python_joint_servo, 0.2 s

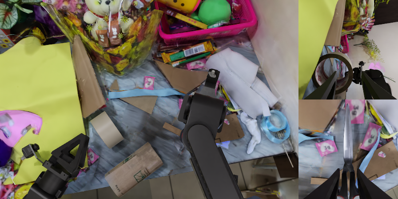R joints -45 -8 21 -47 -2 -38 82, 589 -105 56, 21 -16 -96, -31 -95 8, 30. L joints 10 -3 13 72 87 -14 -43, 517 197 85, 85 -52 4, -10 -9 99, 42. Camera 420 27 642, 34 1 -94, 1 -100 -1
right.servo_j([-0.785, -0.135, 0.363, -0.822, -0.027, -0.666, 1.427])
right.gripper.move(0.030)
left.servo_j([0.174, -0.045, 0.225, 1.263, 1.513, -0.242, -0.756])
left.gripper.move(0.042)

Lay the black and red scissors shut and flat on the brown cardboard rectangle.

right.servo_j([-0.818, -0.174, 0.293, -0.735, -0.002, -0.880, 1.395])
right.gripper.move(0.015)
